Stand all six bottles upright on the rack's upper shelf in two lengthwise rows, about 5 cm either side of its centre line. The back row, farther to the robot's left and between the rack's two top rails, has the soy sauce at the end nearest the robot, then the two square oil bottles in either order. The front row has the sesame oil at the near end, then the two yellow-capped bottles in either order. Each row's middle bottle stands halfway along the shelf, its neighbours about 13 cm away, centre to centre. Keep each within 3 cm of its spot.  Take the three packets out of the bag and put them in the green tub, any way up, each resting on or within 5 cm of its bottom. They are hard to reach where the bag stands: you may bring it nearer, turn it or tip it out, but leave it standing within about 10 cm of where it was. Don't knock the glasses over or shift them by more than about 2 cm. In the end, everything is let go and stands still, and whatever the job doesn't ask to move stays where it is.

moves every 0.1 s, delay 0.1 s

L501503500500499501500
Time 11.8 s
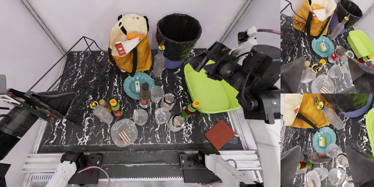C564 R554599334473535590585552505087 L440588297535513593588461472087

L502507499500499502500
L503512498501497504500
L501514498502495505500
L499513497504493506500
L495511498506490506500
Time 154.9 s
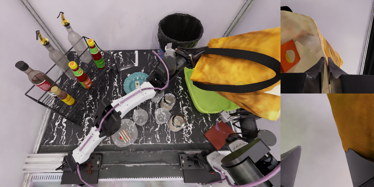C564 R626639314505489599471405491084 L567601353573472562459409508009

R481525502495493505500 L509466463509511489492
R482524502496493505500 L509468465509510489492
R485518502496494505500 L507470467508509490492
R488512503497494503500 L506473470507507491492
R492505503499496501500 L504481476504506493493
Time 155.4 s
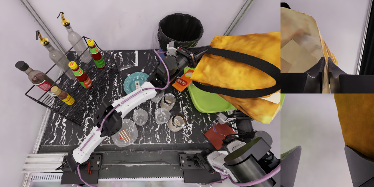C564 R623644313503492600475403493084 L568596350574465558454411505007

R493503503499496500500 L505490482502505496493
R493503503499496500500 L505496487501504498494
R493502503499496500500 L505499490
R493501502499496500500 L505500491
R493501502499496500500 L505502492
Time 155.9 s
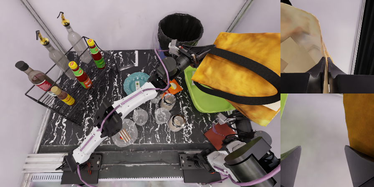C564 R623644313503493600476403494084 L568592346574459553450413503005

R494501502499497500500 L505503493
R494501502499497500500 L506503493
R494501502499497500500 L506504493
R494501502499497500500 L506504494
R494501502499497500500 L506504494
R494501502499497500500 L506504494
R494501502 L506504494
R495501502 L505505495
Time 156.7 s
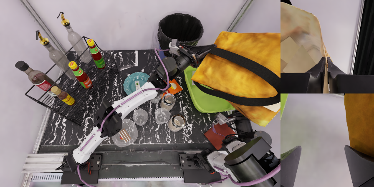C564 R623644313502493600476403494084 L568591346574458553450414502005

R495501502 L505506495
R492497505500497500500 L501497495499500501495
R489493508501496501500 L496488495500498501495
R484487513503496502500 L488476495502496501495
R482479515505497503500 L479464494503494501495
R478472519507499503500 L468451493505491503495
R477467520508501504500 L459442493507488504496
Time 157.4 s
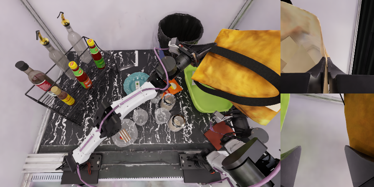C564 R617643318496492600481402491084 L566586345573456553449414500005

R478468520508503505500 L455445495507486505496
R482471519507505507500 L455453501506484506496
R487477518506507509500 L455464507504483506496
R491482518504509510500 L454470512502482506496
R493485518504510511500 L451470514502480505496
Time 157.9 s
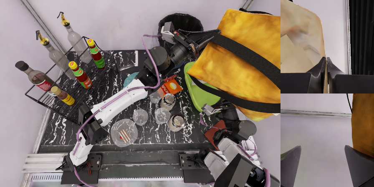C564 R600634326488483598487403481084 L556566335572452550453413485004

R494483518504511510500 L447467515501479504496
R493481517505512510500 L444464513501479503496
R493480517505512510500 L440462514501478502496
R493480516505513510500 L438461514501478500496
R494482516505513510500 L436459514501477499496
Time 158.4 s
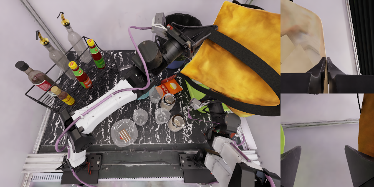C564 R586633332486481597498402480084 L548558330572455552465411473004

R493485516504514510500 L436462516500477499496
R492489517502514510500 L435465518499476499496
R490490515502514511500 L436469520498475500496
R489488514503515511500 L436470520498475500496
R488488513503515512500 L436472521498475501496
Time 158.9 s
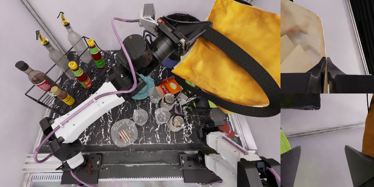C564 R571632337487480597506402480084 L541553326572460556477409465004

R487488513503515513500 L437476521498475502496
R491489511502515512500 L440479523497475502496
R494490509502514512500 L443482524497476502496
R502490507502514510500 L447484525497477501496
R507490506502514509500 L451486525497479500496
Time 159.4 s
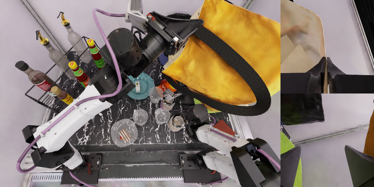C564 R556632340489480597516403481084 L534551324571467562491408462004

R513489505503513507500 L454485525497480497497
R517487505503513505500 L456483525498481496497
R519486504504512504500 L457483525498482495497
R518486504503511503500 L457482524498482494497
R517487504503510503500 L457481524498482494497
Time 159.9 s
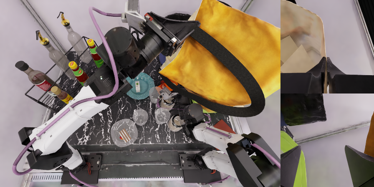C564 R554633341494480598519404481084 L533551325570470564495407462003

R517487504503510503500 L459482524499483494497
R516491503502509502500 L463484523499484494497
R515499501500508501500 L470487521499486495497
R514507500497507500500 L478491519500487495497
R511509500497505500500 L485494516500489496497
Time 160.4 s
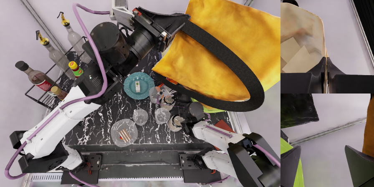C564 R556627342499474597520405475084 L526548327566470569497407463004

R506509501497503500500 L491495512500492496497
R502508501497501500500 L495494507501495497496
R499507501 L497493503502497497496
R497506501498498500500 L499493500502499498496
R497506501498498499500 L501493498503501498496
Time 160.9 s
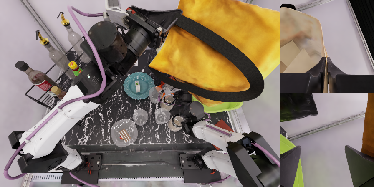C564 R559628342504475597519405475085 L522549331558471576499406465005

R497505501498498499500 L502494496503502498496
R497505501498498499500 L503494496503502499496
R497505500498498499500 L503496496502502499496
R497504500 L503496496
R497503500 L503497497
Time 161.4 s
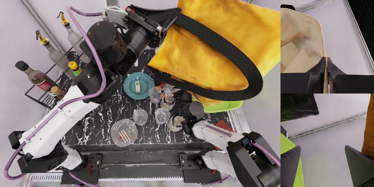C564 R559628342504476597519405476085 L522548331557470576499407464005

R498502500 L503496497501502498496
R498502499 L503496497501502498496
R499502499 L503496497501502498496
L502496497
L502497497
